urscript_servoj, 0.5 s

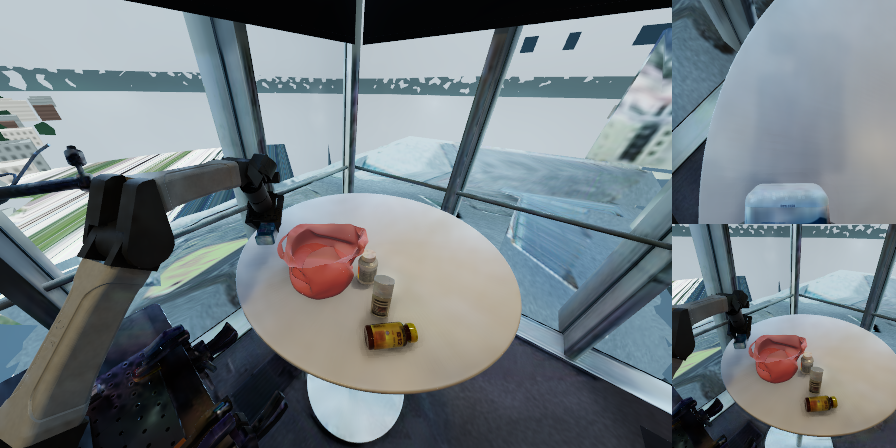R joints 24 140 133 -52 -11 -15, 505 248 93, 38 38 -84, 68 -73 -3, 55. Camera 214 -308 486, 63 56 -54, 66 -75 -1
servoj([0.4175, 2.4485, 2.3158, -0.9003, -0.1983, -0.2666])
rq_move(67)

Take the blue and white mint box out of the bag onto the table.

servoj([0.4534, 2.5813, 2.3257, -0.7938, -0.1677, -0.2388])
rq_move(207)
